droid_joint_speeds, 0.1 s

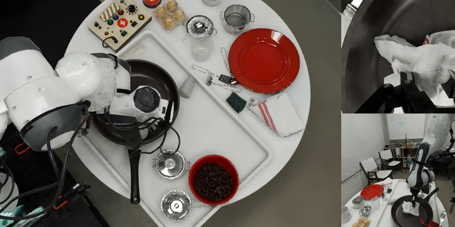R joints -13 46 7 -126 30 170 -37, 492 -43 58, 1 18 -98, 0 98 18, 33. Camera 305 -415 1409, 19 23 -96, 77 -64 0

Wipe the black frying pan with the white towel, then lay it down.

[-0.01, 0.01, 0.00, 0.02, 0.00, -0.01, 0.00, 1.00]
